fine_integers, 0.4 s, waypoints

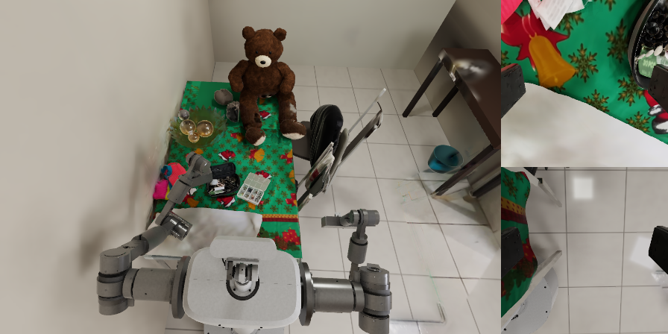R 399 -439 94, 27 -3 -96, 0 -100 3, 94. L 567 291 91, 1 4 -100, 44 -90 -4, 94. Camera -150 -16 1395, 57 2 -82, 5 -100 2
39927,-43921,9414,30803,110,4224,9398,56656,29057,9131,-30215,-7004,-254,9398

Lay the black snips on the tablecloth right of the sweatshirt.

39939,-43914,9425,30803,111,4228,9398,62037,16344,8718,-27297,-13194,-2715,9398
